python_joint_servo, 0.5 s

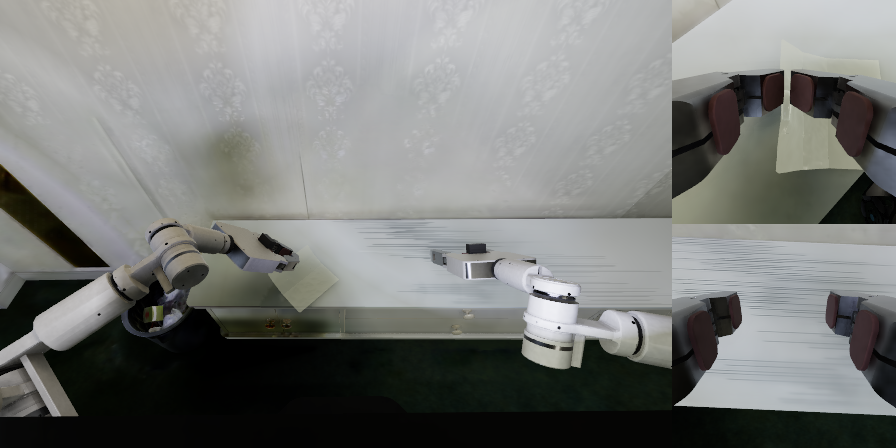R joints 129 -52 8 111 4 -74 -100, 585 -340 98, 64 -1 -77, 0 -100 0, 101. L joints -105 -73 141 -100 -18 62 -7, 614 150 55, 41 -40 -82, -73 -68 -3, 14. Torso joints 110. Base. Camera 62 -3 901, 63 1 -78, -1 -100 -2
right.servo_j([2.252, -0.913, 0.142, 1.944, 0.074, -1.292, -1.738])
right.gripper.move(0.101)
left.servo_j([-1.840, -1.281, 2.458, -1.749, -0.318, 1.080, -0.124])
left.gripper.move(0.014)
torso.move(0.110)
base.move(0.000, 0.000, 0.000)

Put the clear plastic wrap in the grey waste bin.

left.servo_j([-1.799, -1.249, 2.425, -1.801, -0.287, 1.098, -0.176])
left.gripper.move(0.013)
